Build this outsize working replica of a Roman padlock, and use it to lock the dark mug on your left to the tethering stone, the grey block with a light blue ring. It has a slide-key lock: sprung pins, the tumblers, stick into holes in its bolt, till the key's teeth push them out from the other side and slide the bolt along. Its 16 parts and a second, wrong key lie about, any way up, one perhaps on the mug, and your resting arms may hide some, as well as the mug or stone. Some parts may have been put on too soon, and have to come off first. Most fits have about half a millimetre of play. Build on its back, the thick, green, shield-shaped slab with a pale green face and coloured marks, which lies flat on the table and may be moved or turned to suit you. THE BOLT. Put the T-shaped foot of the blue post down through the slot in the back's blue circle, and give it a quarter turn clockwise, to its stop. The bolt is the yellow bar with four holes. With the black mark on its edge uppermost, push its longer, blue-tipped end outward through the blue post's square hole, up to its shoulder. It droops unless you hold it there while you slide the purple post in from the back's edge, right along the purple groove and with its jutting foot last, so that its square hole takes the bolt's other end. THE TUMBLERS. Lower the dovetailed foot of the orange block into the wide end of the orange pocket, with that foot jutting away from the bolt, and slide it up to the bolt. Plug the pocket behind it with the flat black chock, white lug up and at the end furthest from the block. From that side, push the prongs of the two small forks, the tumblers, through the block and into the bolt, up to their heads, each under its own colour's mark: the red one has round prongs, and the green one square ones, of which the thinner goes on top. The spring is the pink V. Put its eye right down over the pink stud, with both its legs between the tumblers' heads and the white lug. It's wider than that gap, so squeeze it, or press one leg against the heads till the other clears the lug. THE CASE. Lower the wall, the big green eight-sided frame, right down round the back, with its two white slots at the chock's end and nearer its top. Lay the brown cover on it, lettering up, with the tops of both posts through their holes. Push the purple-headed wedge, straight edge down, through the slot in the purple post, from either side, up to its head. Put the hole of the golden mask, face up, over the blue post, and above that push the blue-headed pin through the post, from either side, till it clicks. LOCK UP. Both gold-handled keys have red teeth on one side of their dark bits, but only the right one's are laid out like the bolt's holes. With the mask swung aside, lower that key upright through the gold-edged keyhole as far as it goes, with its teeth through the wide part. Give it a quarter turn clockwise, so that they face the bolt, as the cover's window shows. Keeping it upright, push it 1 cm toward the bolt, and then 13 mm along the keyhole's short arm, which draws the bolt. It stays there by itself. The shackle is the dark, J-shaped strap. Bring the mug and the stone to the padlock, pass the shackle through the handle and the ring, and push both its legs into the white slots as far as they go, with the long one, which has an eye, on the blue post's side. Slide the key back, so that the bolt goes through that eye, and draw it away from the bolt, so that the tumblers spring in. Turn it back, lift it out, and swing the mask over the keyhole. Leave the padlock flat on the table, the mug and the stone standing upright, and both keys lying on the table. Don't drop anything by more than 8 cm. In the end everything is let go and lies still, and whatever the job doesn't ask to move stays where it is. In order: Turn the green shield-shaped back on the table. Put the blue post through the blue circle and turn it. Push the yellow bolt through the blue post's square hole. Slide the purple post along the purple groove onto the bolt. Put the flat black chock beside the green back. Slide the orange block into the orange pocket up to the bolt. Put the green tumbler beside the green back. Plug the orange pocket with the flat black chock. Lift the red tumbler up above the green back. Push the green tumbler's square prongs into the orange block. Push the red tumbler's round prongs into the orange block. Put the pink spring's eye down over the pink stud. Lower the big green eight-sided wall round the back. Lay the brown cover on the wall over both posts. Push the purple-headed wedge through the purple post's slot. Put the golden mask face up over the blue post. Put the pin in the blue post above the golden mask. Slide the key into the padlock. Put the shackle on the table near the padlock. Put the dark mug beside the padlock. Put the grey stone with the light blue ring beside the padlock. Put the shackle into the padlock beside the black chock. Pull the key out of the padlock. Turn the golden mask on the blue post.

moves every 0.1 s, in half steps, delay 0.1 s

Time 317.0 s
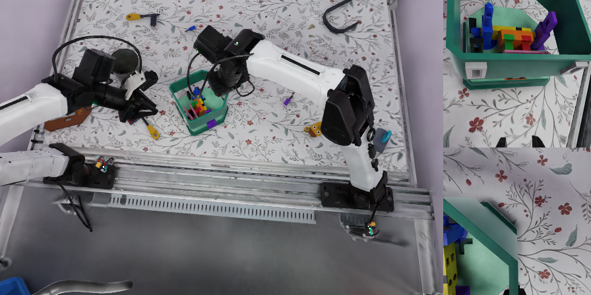C571 R499693364488596524588499548005 L451691345573568506534472410018

R506524492
R504524492
R504520494
R504524492
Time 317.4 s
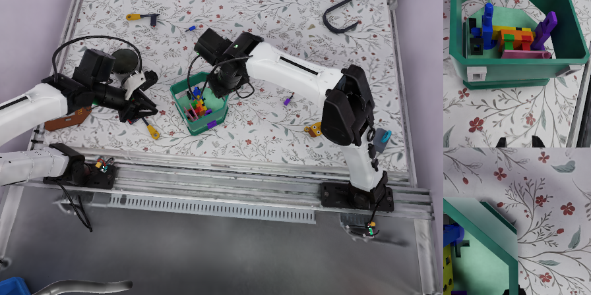C571 R499695364488596524588499548005 L451691345573568506534472410018

R504526492
R506526492
R506526492
R504528492
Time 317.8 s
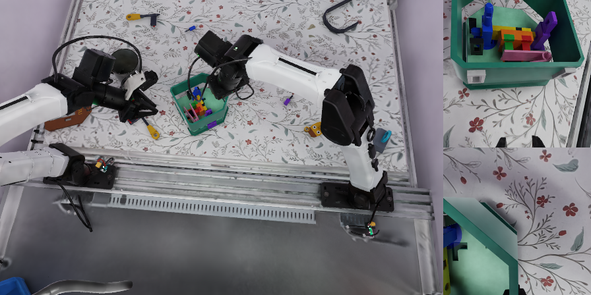C571 R499697364488596524588499548005 L451691345573568506534472410018

R506526492
R506522492494504498495
R506520492494504498495
R506516492494504498495
